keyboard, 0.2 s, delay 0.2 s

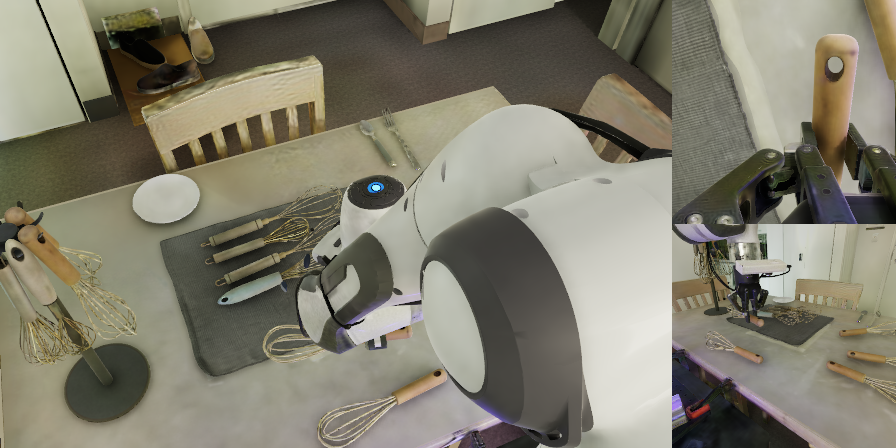R 57 861 471, 3 100 0, 10 -1 -99, 23. Camera 958, 0 77 63, 100 0 0

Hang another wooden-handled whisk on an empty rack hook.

> a16 r18 w3 e8 l3 x23
